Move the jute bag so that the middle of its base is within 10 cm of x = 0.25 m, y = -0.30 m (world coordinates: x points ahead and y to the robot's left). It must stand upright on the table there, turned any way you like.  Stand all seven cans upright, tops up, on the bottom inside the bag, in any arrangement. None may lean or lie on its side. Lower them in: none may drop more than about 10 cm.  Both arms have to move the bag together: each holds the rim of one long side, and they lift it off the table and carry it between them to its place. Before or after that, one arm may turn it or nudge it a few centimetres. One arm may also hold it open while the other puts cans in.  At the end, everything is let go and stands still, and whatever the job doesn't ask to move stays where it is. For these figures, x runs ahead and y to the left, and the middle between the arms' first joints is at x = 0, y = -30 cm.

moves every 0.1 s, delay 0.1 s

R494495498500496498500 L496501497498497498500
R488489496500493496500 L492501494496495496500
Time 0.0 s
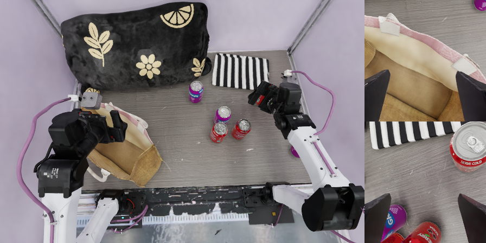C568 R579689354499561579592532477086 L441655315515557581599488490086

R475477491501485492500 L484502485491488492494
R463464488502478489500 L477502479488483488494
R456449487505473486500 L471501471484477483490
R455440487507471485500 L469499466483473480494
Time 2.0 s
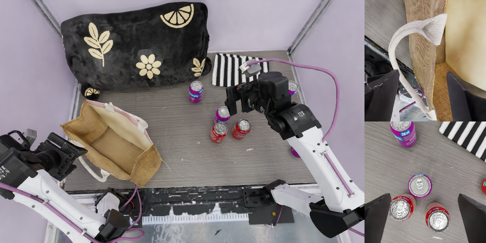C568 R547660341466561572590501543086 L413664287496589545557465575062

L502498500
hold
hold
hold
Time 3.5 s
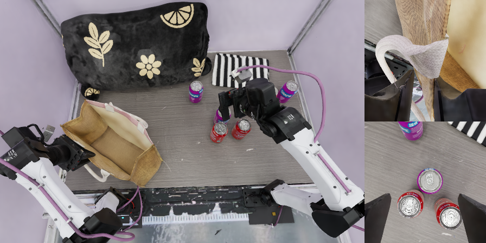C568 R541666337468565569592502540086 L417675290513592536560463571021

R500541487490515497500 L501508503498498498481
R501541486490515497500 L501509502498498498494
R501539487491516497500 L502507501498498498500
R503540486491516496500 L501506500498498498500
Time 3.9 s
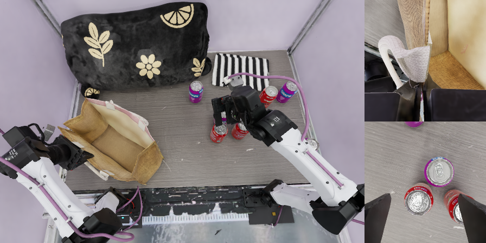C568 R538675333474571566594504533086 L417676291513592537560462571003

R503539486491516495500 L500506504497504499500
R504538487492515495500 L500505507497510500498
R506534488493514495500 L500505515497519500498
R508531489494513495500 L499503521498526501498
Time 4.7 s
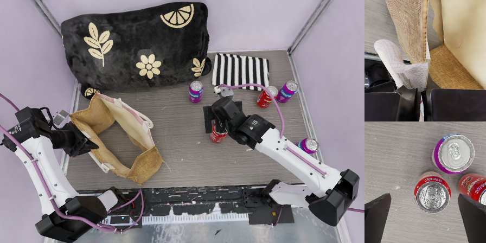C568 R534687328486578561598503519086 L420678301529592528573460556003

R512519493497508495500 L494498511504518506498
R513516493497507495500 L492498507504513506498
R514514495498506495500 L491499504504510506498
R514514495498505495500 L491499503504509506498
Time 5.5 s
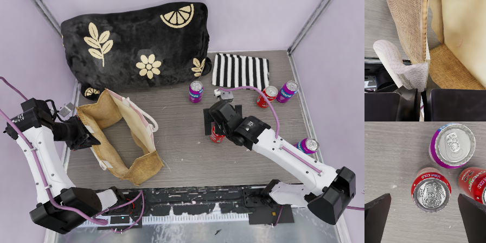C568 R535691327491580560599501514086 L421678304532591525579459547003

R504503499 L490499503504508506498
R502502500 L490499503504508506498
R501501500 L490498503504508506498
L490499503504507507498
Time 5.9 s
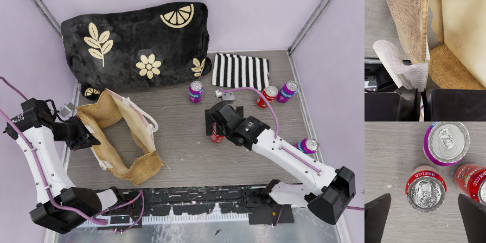C568 R537692326494580560599499511086 L421678304533591525579459546003

L490499503504507507498
L490499503503507507498
R500508500 L490499503504507507498
R501516500 L491498503504507506498
R501526500 L491499503504507506498
R498529503 L491499504504506506498
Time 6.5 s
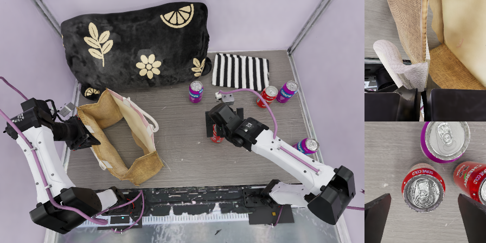C568 R538696325496581558599497511086 L421678304533591525579459546003

R495526507503500504500 L491499504503506506498
R492522509504500504500 L491499504503506506498
R491513510504500505500 L491499503503506506498
R490507510504500505500 L491499504504506506498
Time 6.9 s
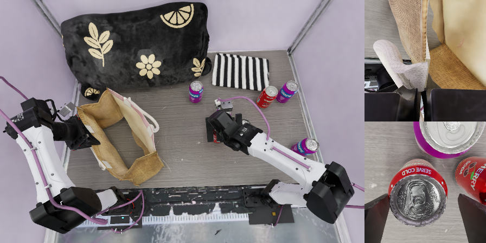C568 R540707323498582557599495511086 L421678304533591525580459545003

R492501510504500505464 L492499503503504505498
R493498509504500505464 L493499503503503505498
R494497507503500504474 L493500503503503504498
R494497505502499503485 L494500503503502504498
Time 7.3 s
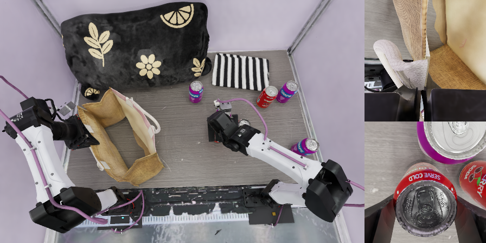C568 R539708324496581558599497511066 L420677304532592524582460542003

R494497505502499503485 L495500504502502504498
R495497506502499503485 L495500503502501503498
R495489505502499503490 L495500503502501503498
R495480504502499503490 L495500503502500502498
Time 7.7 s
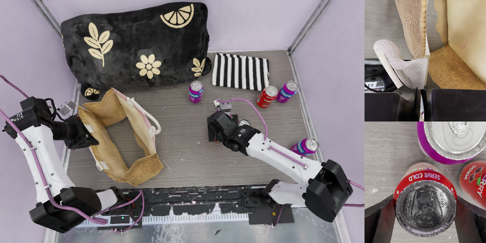C568 R539708325496581558599497511066 L420677304531592524583461541003

R499468498502503503490 L496500503
R503455493502506503490 L496501503
R513455481503514503490 L496501503
R521457472505521504490 L496500503
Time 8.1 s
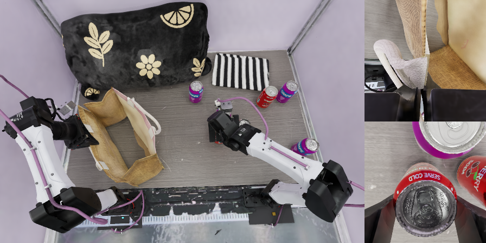C568 R540707323499583556600496509066 L420677304531592524583461540003

R523465471506522503490 L497501503
R525474474505522501490 L497500503
R520483485504517499490 L497501503
R515487493504512498490 L497500503
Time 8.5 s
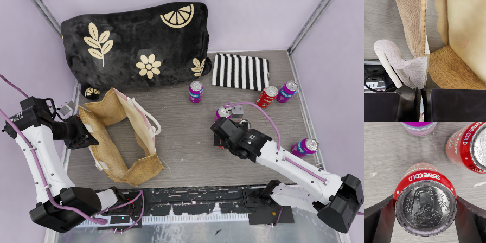C568 R544700314505582556600500493066 L420677304531592524583461540003

R510488499505507499490 L497500503
R508487502505504499490 L497501503
R506486503505503499490 L497501503
R506486503505502499490 L497500503
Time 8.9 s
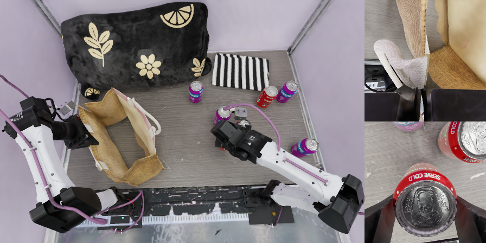C568 R546700313509583556599499486066 L420677304531592524583461540003

R506487502505502499490 L497500503
R503488503504501500490 L497500503
R500491503503501500490 L497501503
R498495503 L497500503
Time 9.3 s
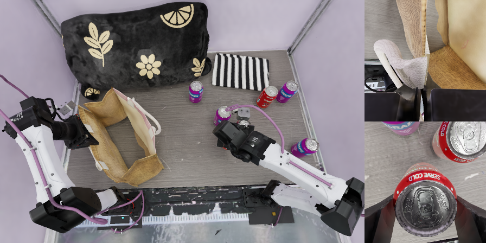C568 R548698313511581558599498484066 L420677304531592524583461540003

R497496503 L497501503
R496497503 L497500503
R497499502 L497500503
R498501501 L497501503
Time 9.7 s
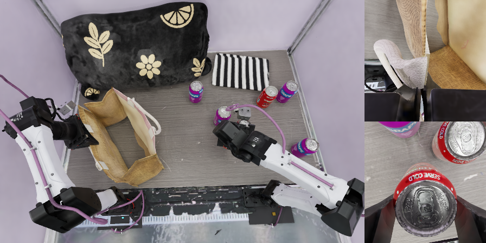C568 R548696313511580559599499484066 L420677304531592524583462540003

R498502500 L498501503
R499502500 L498501503
L498500503
L497501503
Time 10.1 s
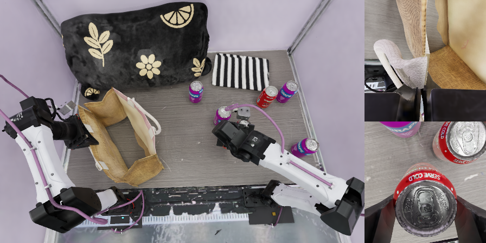C568 R548697313511580559599498484066 L420677304531592524583462540003

L497501503
R499505500 L498500503
R499510501 L498500503
R499517500 L498501503
R499524500 L497500503
R502528498 L498501503
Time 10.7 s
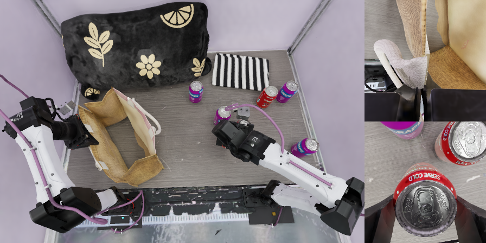C568 R547697314510579560599500484066 L420677304531592524583462540003

R503529497 L498501503
R502525498 L498501503
R501523499 L497501503
R502519498499499500521 L497500503
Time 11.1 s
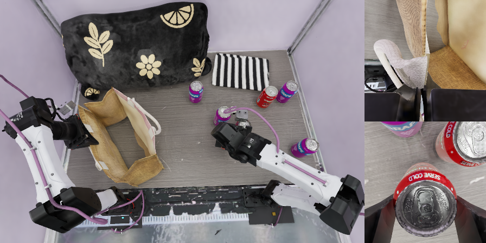C568 R547702314510580560599499484066 L420677304531592525583462540003

R503516497499499500521 L498501503
R503513497499499499518 L498501503
R506514493497499498500 L498501503
R508516491496499497500 L498501503
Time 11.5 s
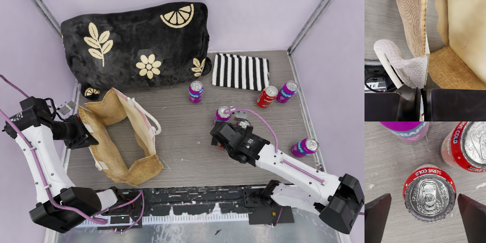C568 R545703316508578562599502484086 L420677304531592525583462540003

R508516489495499497500 L498500503
R508515490495499497500 L498501503
R505501492496499498500 L497501502
R502489495497499500500 L498501502
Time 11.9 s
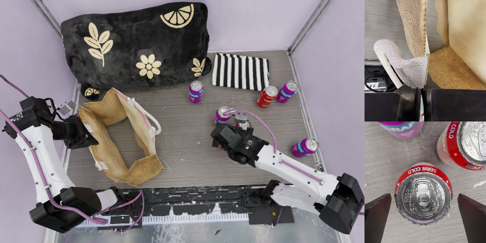C568 R547705315510579561599500484086 L420677304531592525583462540003

R501475496 L498501503
R499462498 L498501503
R482450504499496503500 L498501503
R470447507500493505500 L498501502
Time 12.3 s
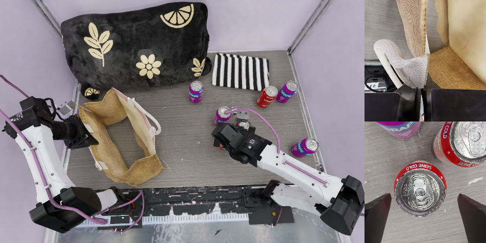C568 R547700315511579561599499484086 L420677304531592525583462540003

R451454511499488506500 L498500502
R436465513498483506500 L498501502
R427472516498480507493 L498501503
R422473517500479508493 L498501503
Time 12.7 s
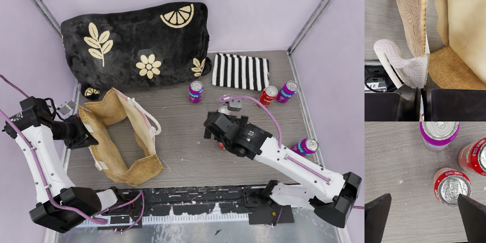C568 R533685319499577564599507492085 L420677304531592525583462540003

R419469519502479510491 L498501502
R414465521504479512500 L498501502
R411464522504478513493 L498501502
R411466521505478514495 L498501503
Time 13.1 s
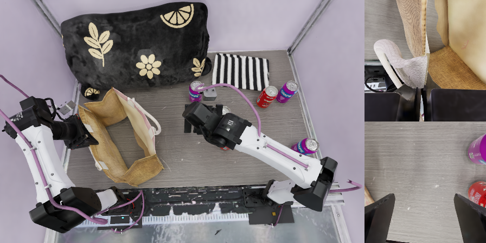C568 R510678325483575563598514509075 L420677304531592525583462540003

R411467520506477514493 L498501502
R411467518507476514495 L498501502
R411467516508476514493 L498501502
R412468515509476514500 L498501502
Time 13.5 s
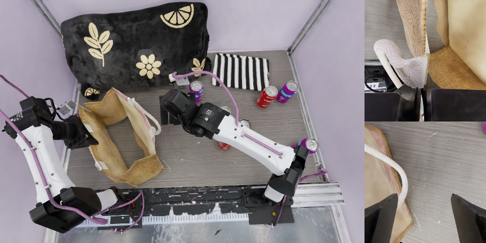C568 R486670331463569562593524527067 L420677304531592525583462539003

R424473510508478513495 L498501502
R436477507507481511500 L498501502
R451481503506484509500 L498501502
R460481502506486509500 L498501502
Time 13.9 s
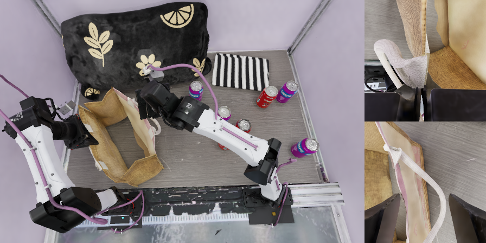C568 R466665335447561559585531543062 L420677304531592525584462539003

R472484499504489507500 L498501502
R480486497503491506500 L498501502
R484487497503493505500 L499501502
R487489497502494504500 L499501502
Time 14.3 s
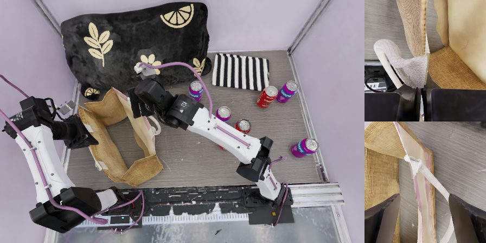C568 R460664336442558557581533549062 L419677304531592525584462539003

R487489498502495504500 L498501502
R487489498502495505500 L498501502
R490492497502496504500 L498501502
R493496497501497502500 L499501502
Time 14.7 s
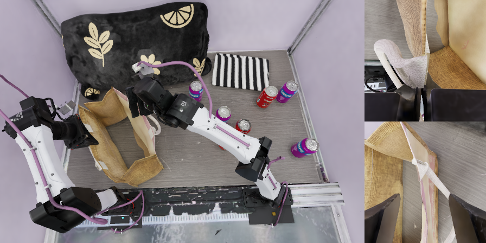C568 R458662335439556556579534552062 L419677304530592525584462539003

R496499499 L499501502
L498501502
L498501502
L498501502
